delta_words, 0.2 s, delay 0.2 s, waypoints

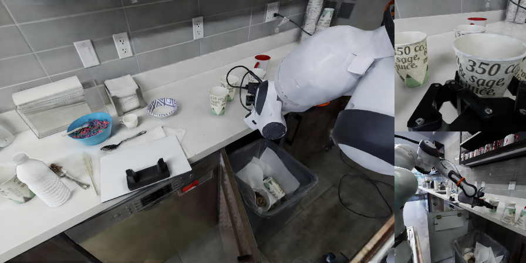R 265 467 764, 16 21 96, 99 0 -16, 74. Camera 538, -4 66 75, 100 6 0

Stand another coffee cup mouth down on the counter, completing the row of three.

R right 3 up 1 near 4 tipnear 1 tipleft 1 open 1
